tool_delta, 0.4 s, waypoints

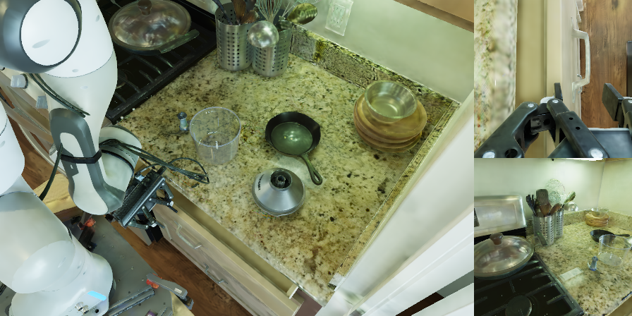R -184 885 416, 52 85 -10, -62 30 -73, 46. Camera 852, 0 83 56, 100 0 0

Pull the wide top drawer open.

R472485508509493504503
